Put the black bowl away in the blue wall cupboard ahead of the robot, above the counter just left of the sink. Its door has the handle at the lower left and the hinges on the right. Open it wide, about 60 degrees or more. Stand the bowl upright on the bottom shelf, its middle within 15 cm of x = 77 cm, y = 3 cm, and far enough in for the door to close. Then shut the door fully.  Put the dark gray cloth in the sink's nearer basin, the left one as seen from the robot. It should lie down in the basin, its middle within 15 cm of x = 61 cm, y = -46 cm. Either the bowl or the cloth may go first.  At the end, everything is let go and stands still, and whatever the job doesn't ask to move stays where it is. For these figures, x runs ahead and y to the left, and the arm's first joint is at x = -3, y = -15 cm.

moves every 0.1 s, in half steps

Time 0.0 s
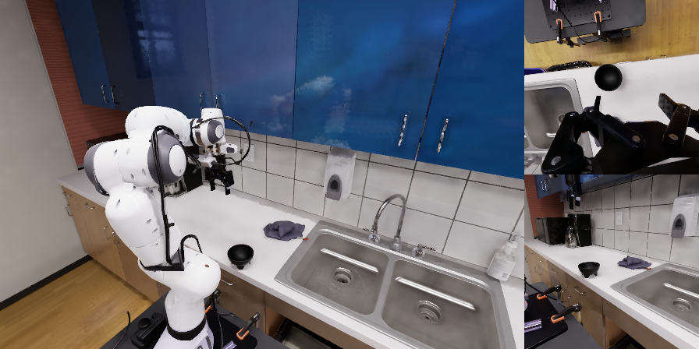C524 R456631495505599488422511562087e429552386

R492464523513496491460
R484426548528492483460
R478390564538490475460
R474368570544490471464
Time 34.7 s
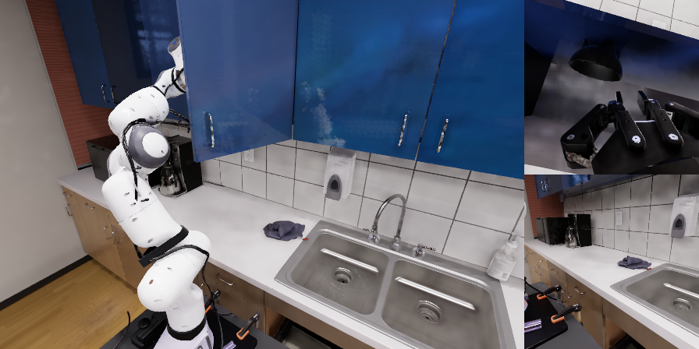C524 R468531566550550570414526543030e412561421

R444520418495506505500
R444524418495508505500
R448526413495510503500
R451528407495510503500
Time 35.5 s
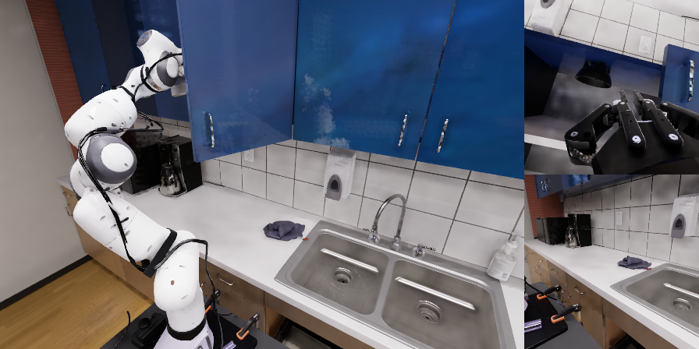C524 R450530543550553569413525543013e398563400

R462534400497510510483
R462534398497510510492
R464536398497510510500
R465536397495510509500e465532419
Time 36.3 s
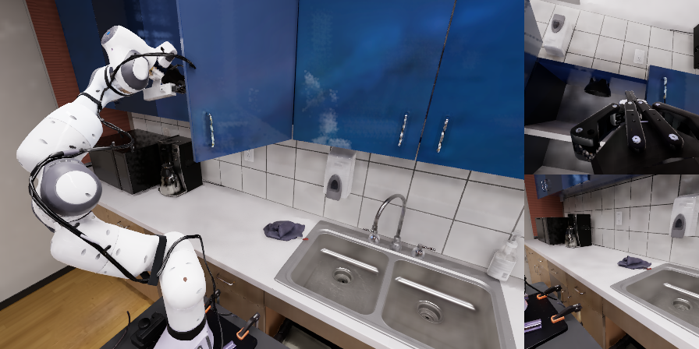C524 R435532517549555567413522545000e388571379

R473536399495510511500
R473536399497508512500
R474536399497508512500
R474538399497508512500
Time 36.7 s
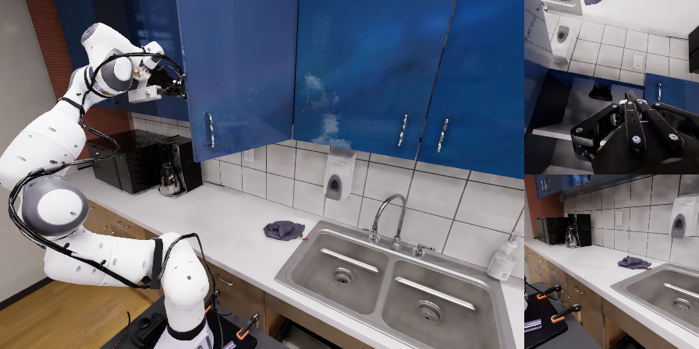C524 R429533503549557566414520547000e385576370

R476538400496506513500
R479538398498506514500
R483536400498504514500
R485536398498504514500
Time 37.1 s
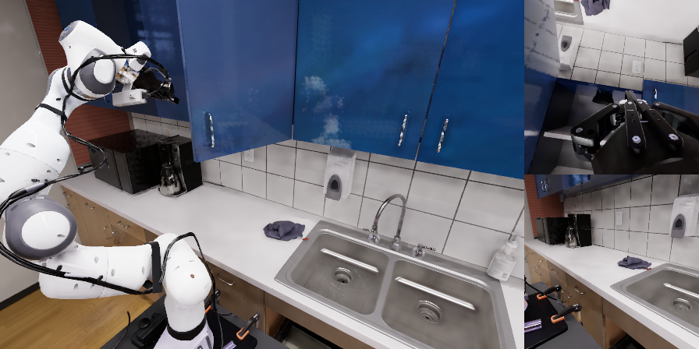C524 R424535489548558566414518547000e384582362

R487536399498502514500
R491536400498502514500
R497538399498500514500
R502538399498498514500e523540427
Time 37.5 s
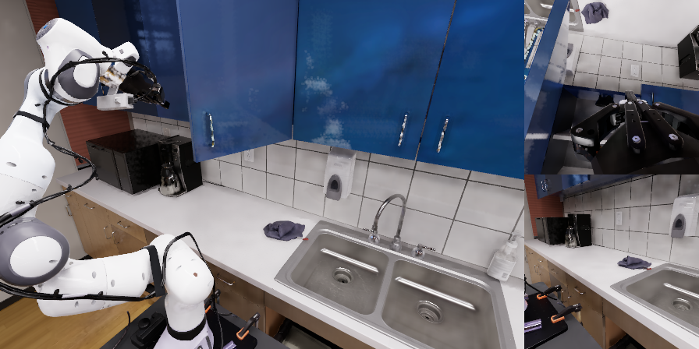C524 R420536474545559567413515546000e384589353

R506538398498498514500e527538427
R516538399498494514500
R527536397496494513500
R535536400497494512500
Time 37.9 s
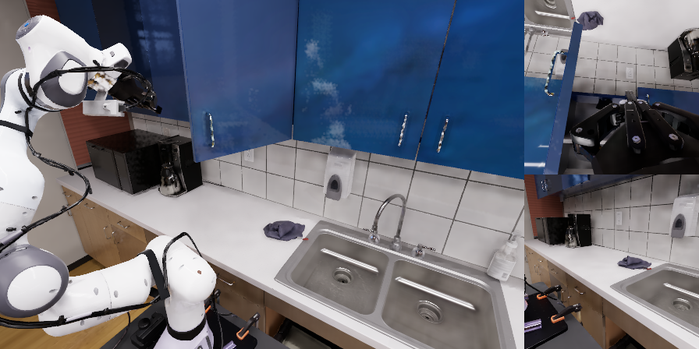C524 R419537459539560570410509543000e387595343

R550536404495490509500
R561538409496488507500
R571538412496486507500
R579540420496482507500
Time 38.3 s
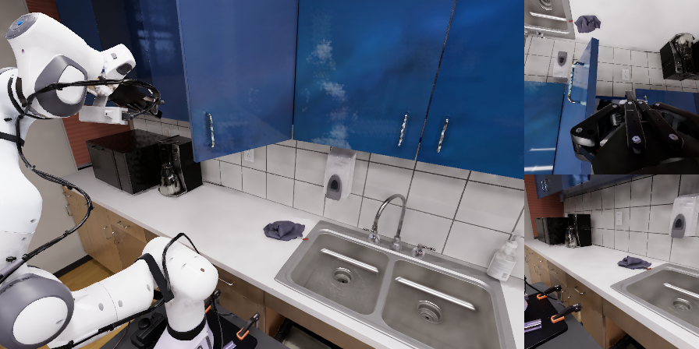C524 R425538445532559574407505536000e393600335

R585542426496480507500
R587544433494478507500e579526435
R594548448495474505500e586522437
R597550459496470505500
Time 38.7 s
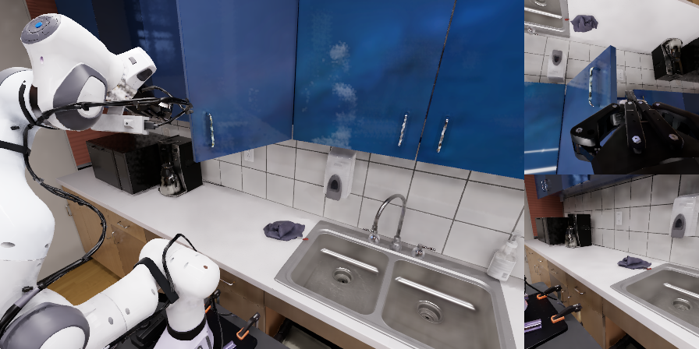C524 R436540434521558578403502525000e401604327

R600550468496468505500
R603550488499468504500
R605550505501466502500
R603550519502466501500
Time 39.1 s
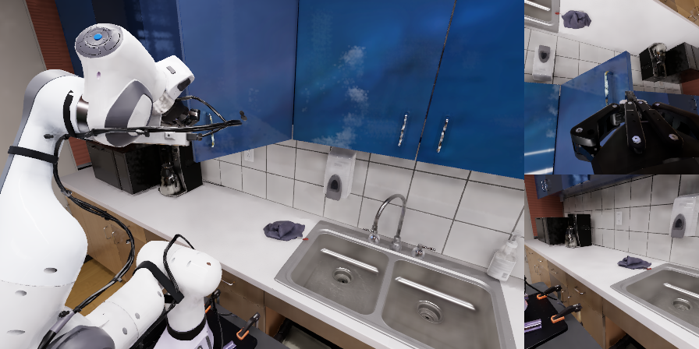C524 R450543429506556582400500508000e413607320

R600552537502466501500
R597554548502466501500
R592554557502468499500
R583554573502468499500e583474492
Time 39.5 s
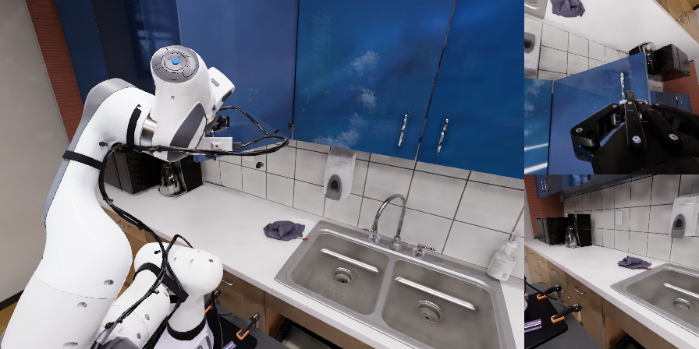C524 R463547432492551586400500491000e424607317

R576552586500468500500e581464500
R569552594500468500500
R555550607500470500500
R542550616501472502500
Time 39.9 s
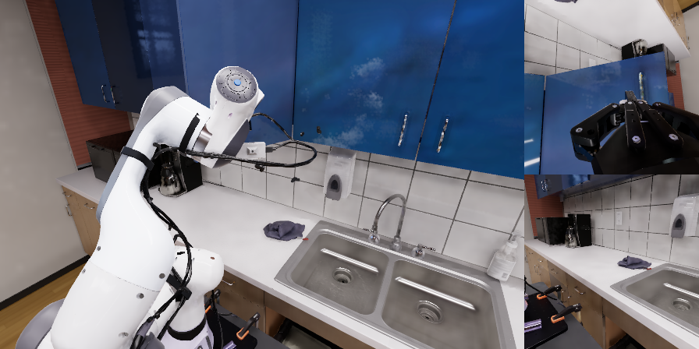C524 R474550442481547586403501478000e435604316

R529550618501472502500
R515550623501474504500
R504548624501476504500
R496544611499480504500
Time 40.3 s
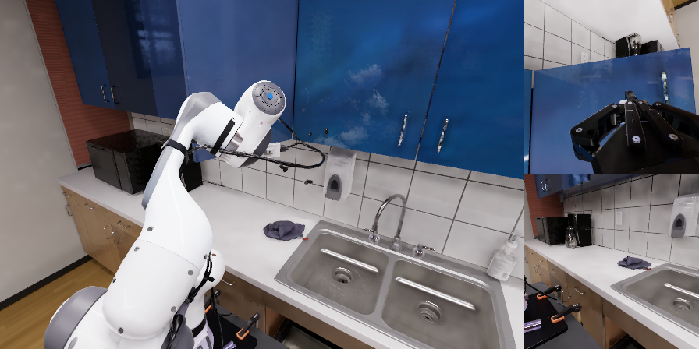C524 R478553454472543586405501469000e445600318

R490542603499482504500
R485542598499484502500
R471538596498492501500
R457536594496498501500
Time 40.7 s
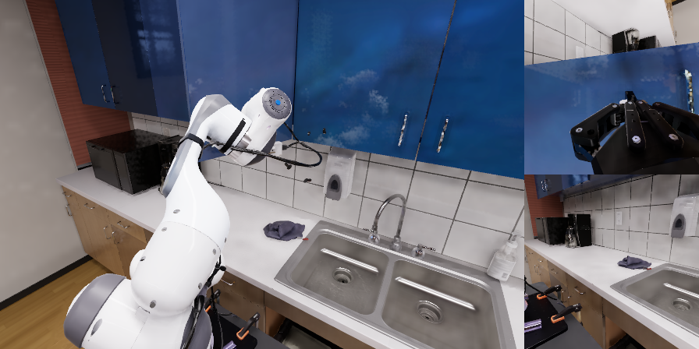C524 R477555467467539586407501464000e452595321

R443534598494506500500
R433534604492512500500
R435534598489514501500
R437538607489516503500
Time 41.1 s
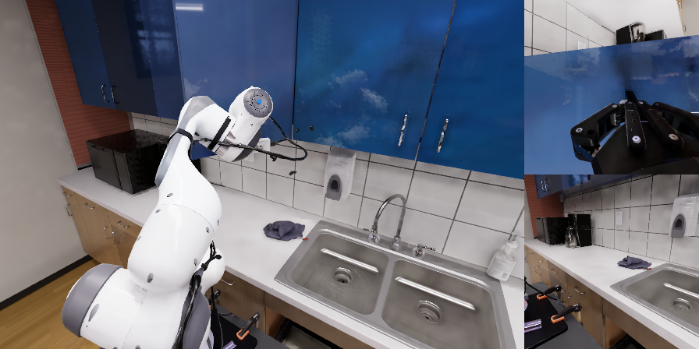C524 R471554477472538588405503469000e451590323

R441540612487518503500
R447542614487518503500
R454542618487520503500
R459542622489520503500
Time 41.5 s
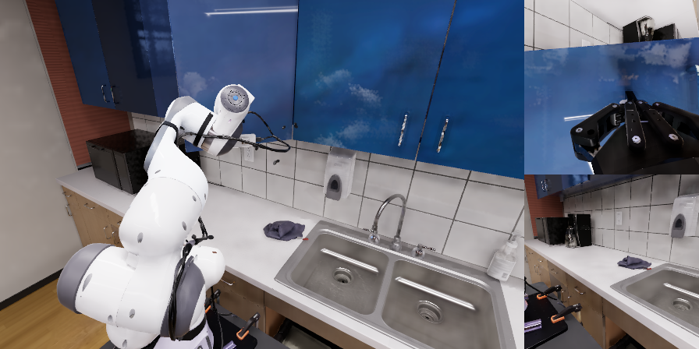C524 R464554490480538590403502477000e448582329

R464542621489522503500
R470542622489522503500
R476542622489522503500
R480538623489522503500
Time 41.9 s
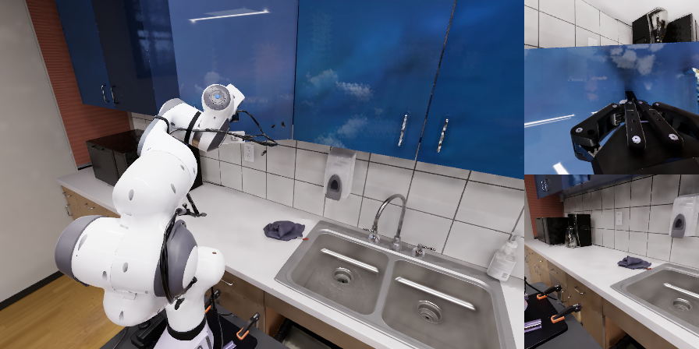C524 R460555504489538592401501488000e444572338

R487536625489520503500
R491534626489520503500
R495534627491520504500
R501532629491522504500
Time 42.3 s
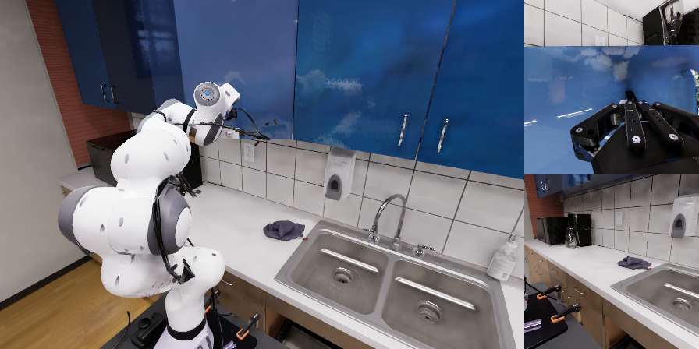C524 R460555518498539592400501498000e439563350

R507532631491522502500
R510532627491522502500
R516532627491520502500
R520532620491520502500
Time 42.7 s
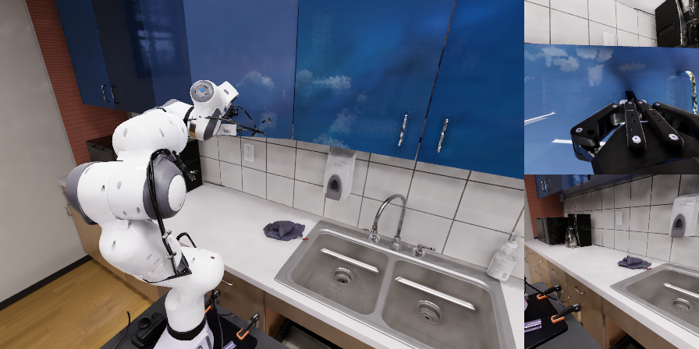C524 R462555533508539592400500509000e434556364

R520532612492518500500
R512530582494512500500
R509530571494510500500
R505530562494508500500
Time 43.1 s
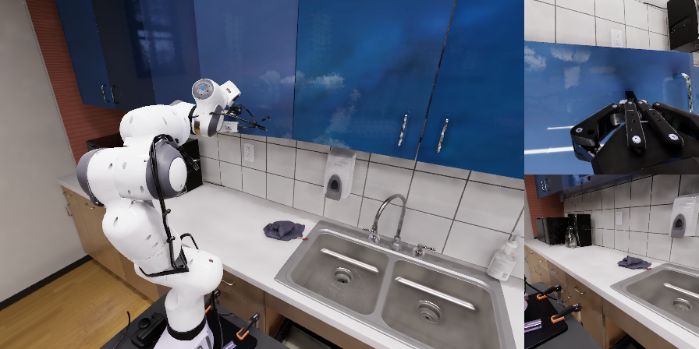C524 R467556543514540591401500516000e432553375

R503528557494508500500
R499530554494506500500
R497530549496506501500
R496530545496504501500
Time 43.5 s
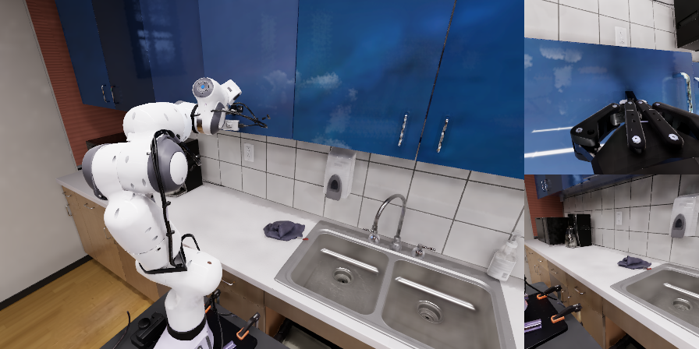C524 R469555547518540590402500519000e432552380

R494532542496504501500
R495532540494504500500
R495532540494504500500
R495532538494502500500
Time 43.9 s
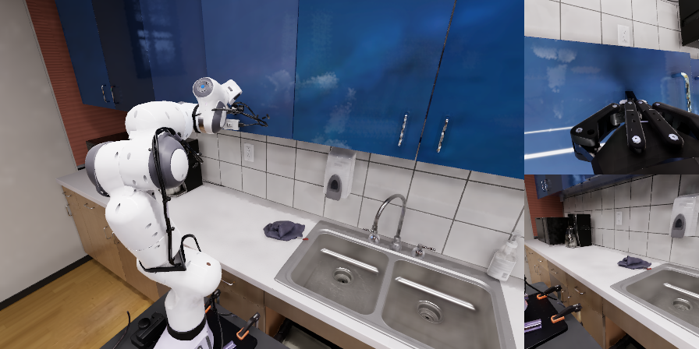C524 R470555550520540590402500522000e432552383

R493532533493502502500
R490532528493500502500
R487534523
R486534521494500500500
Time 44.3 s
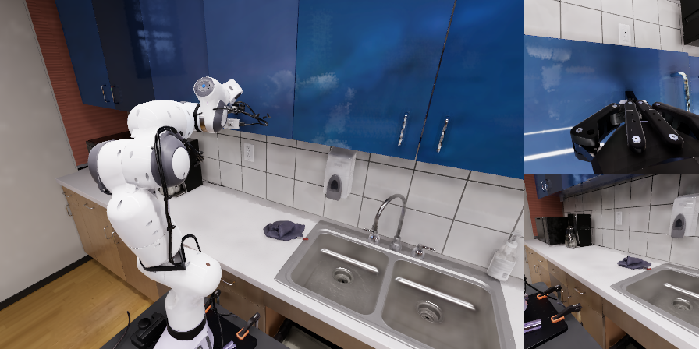C524 R471555551520540589403499522000e432551385

R484536520494500500500
R484536520494500500500
R487532517
R493522510
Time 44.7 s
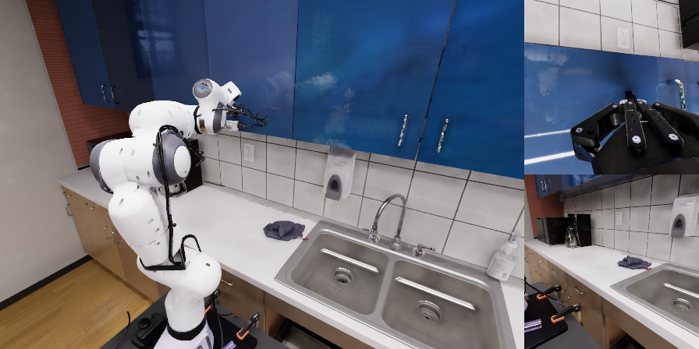C524 R469559554520542589402500522000e432551386

R499510504
hold
R499496498
R499494498
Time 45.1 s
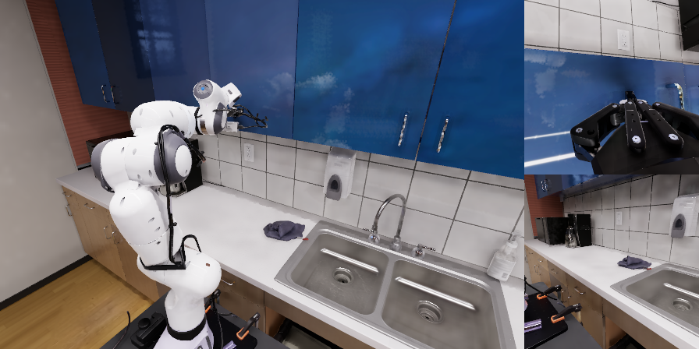C524 R469560554520543588403500522000e432551387

R499496498
hold
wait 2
R496504472
R490508447
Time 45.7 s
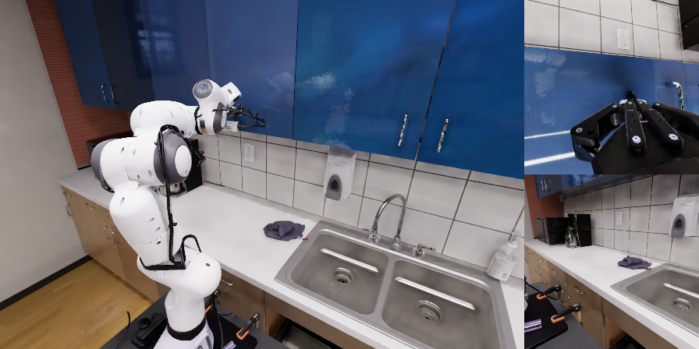C524 R469559554520542588403500522000e432551386

R492526425496500501500
R495544409493500502500
R501566409490500506500
R505582416486500506500
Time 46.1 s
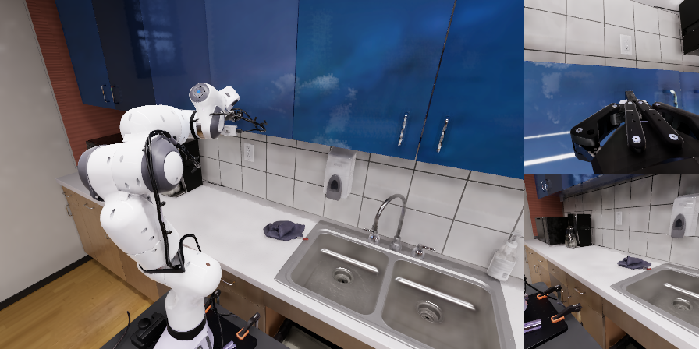C524 R469563545522544587403501524000e429552379

R511596430484500506500
R514600444484500506500
R517604455483498508540
R520602464483498508540
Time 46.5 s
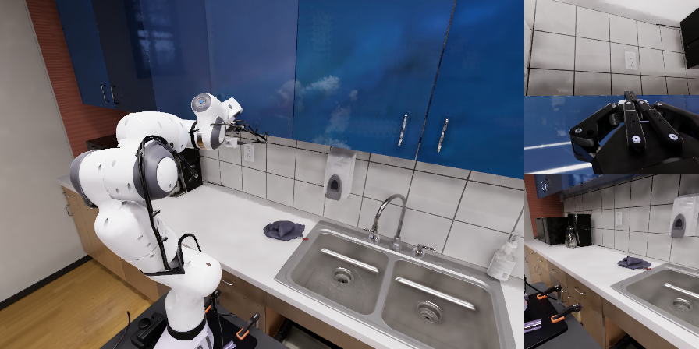C524 R473577538523551583404501527007e428553375

R522600473483498508540
R522598479484498506540
R523600486484498506540
R526600489484498506540
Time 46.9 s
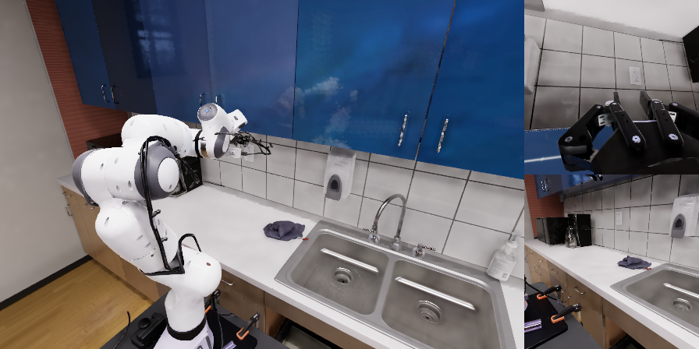C524 R477590536524558578404501528042e429553376

R531598492484498506540
R535596495486498506540
R536596498486498506533
R536596498488496507524
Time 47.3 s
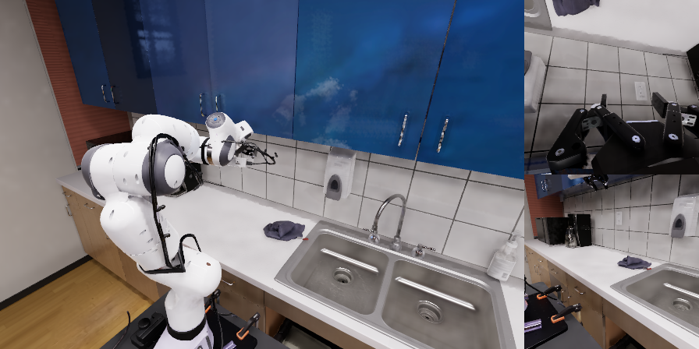C524 R482604534523565573405501530076e432552380

R537596500488496507516
R537594502488496505507
R534594505488496505500
R531594507490496506500
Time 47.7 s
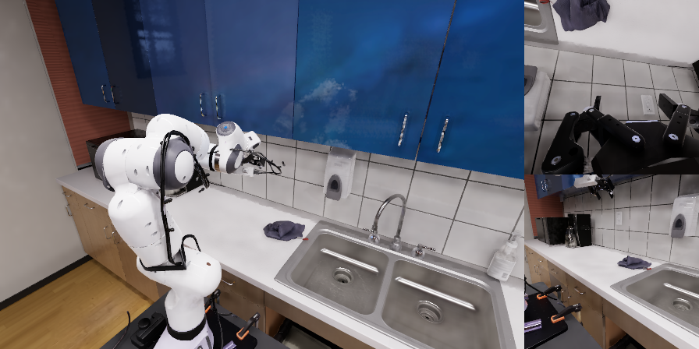C524 R489617534522570568405501530087e435551385

R533594507490496507500
R535594508490496506500
R537592508488496505500
R538590511488496505500
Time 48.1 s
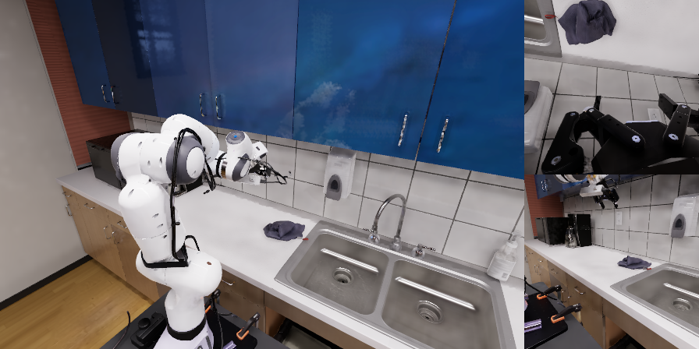C524 R495631534521575563405501531087e440551393

R540588513490496506500
R541586518490496506500
R542586520488498505500
R543586523488500505500
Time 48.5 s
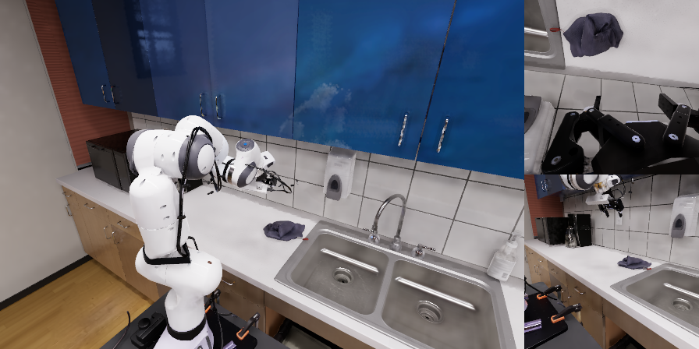C524 R502643534519579558405500532087e445551401

R545586525486502504500
R545588525486504506500
R547588526484506506500
R549588524483510508500
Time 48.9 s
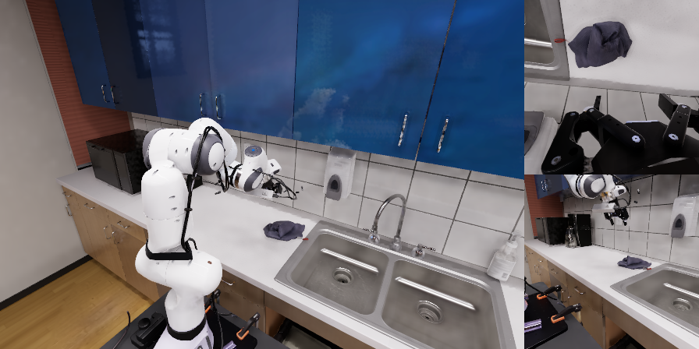C524 R509655536519583552406500535087e449553412

R549588524481514509500
R552588523479516509500
R536562519484510506500
R534558520484512506500
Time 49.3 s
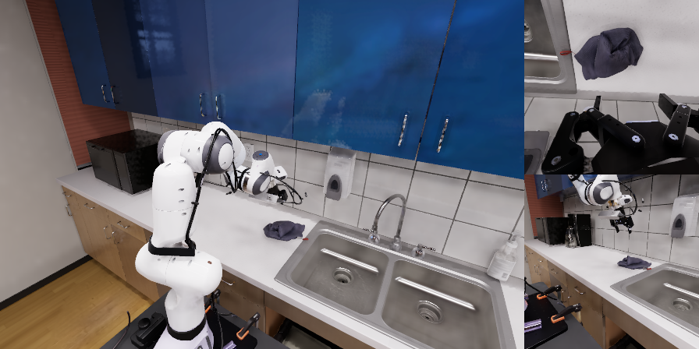C524 R516666538520588544409499542087e454557422

R528552518483512508500
R526550518483512508500
R518538516488508505500
R517536515489508503500
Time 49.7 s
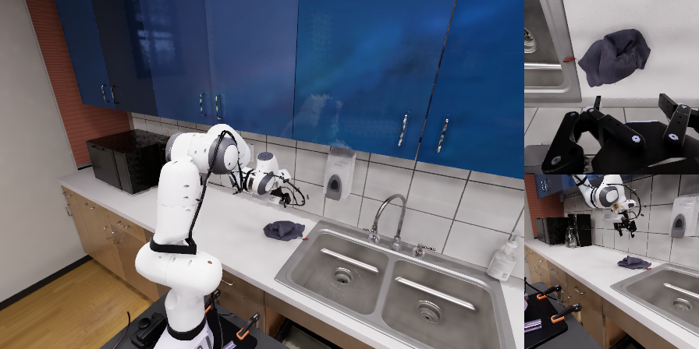C524 R520672540519591538412499547087e456560428

R513532512488508505500
R510530509488508505500
R510526509491506504500
R508524508491506504500
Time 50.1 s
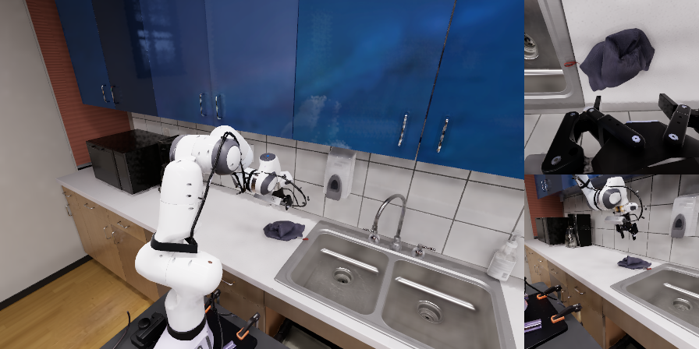C524 R523676541519592534414498551087e458563431

R506524508491506504500
R506522508491506504500
R506522508491504502500
R503516505491502502500
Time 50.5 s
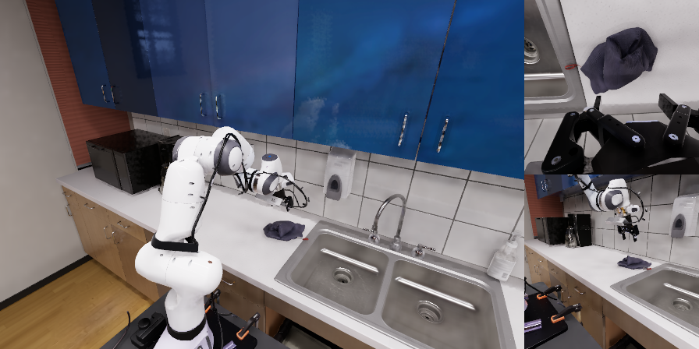C524 R524678542518593532416498554087e459564434

R499512504492500500500
R498508501494500500500
R494506500
R494506498
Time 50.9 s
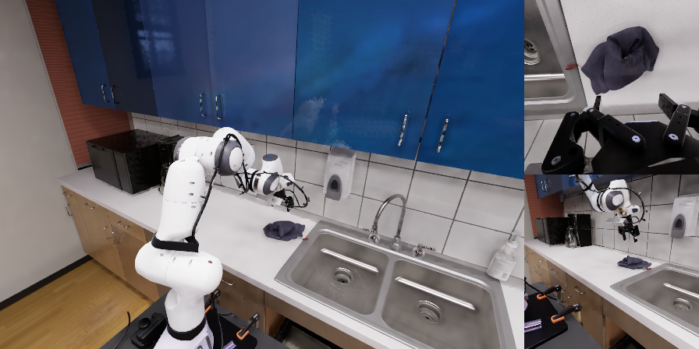C524 R525679542518593531416499555087e459565435

R494506498
R494504500
R496504501
hold
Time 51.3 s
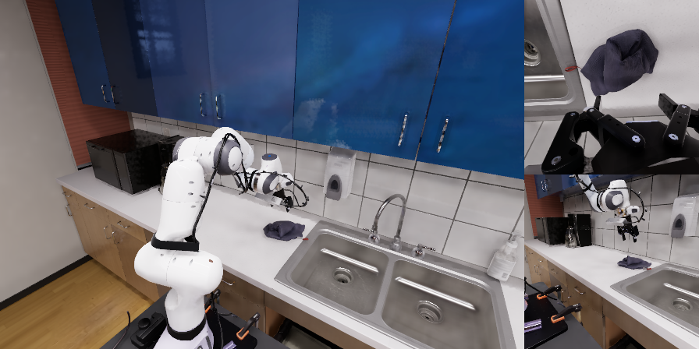C524 R524679542518594529416500554087e458565435

hold
hold
hold
hold
